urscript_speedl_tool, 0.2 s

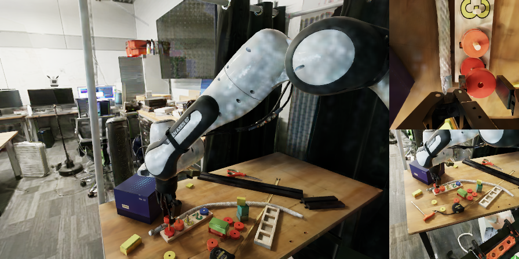R -104 474 596, 1 100 0, 61 0 -79, 35. Camera 551, -1 26 97, 100 3 0

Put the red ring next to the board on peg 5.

speedl(in_tool([0.002, 0.001, -0.001, 0.00, 0.00, 0.00]), a=5)
rq_move(190)
